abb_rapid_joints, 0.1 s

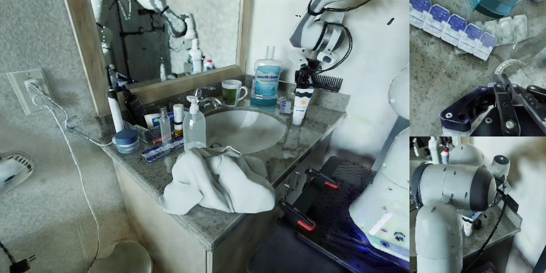R joints -34 22 -15 -116 22 148 63, 437 -475 58, 22 -6 -97, 75 -63 21, 8. Camera 85 544 382, 60 -62 -51, -72 -69 0
MoveAbsJ [-34.2,22.4,-14.7,-116.5,22.2,148.0,62.7], vmax, fine, tool0;
g_MoveTo 7.7;

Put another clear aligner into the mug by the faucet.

MoveAbsJ [-32.1,16.6,-17.0,-119.6,17.8,144.1,66.8], vmax, fine, tool0;
g_MoveTo 0.0;
